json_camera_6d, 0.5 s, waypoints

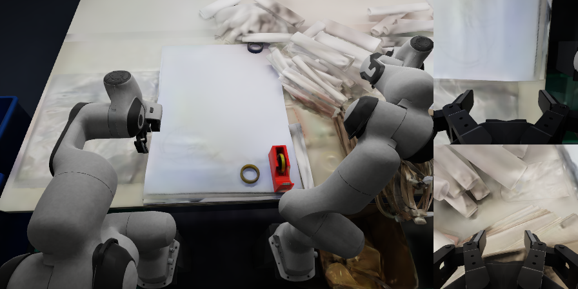R 756 -265 1119, 23 21 95, 94 21 -28, 52. L -264 -14 925, -1 50 87, 3 87 -50, 85. Camera 1096, -1 -50 -87
{"right": {"position": [0.756, -0.265, 1.119], "rotation": [0.258, -0.954, 0.149, 0.937, 0.210, -0.279], "gripper": 0.052}, "left": {"position": [-0.264, -0.014, 0.925], "rotation": [1.000, -0.018, 0.023, 0.027, 0.866, -0.499], "gripper": 0.085}}

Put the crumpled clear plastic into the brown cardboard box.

{"right": {"position": [0.813, -0.251, 1.329], "rotation": [0.256, -0.956, 0.142, 0.942, 0.213, -0.260], "gripper": 0.052}, "left": {"position": [-0.264, -0.014, 0.925], "rotation": [1.000, -0.018, 0.023, 0.027, 0.867, -0.498], "gripper": 0.085}}
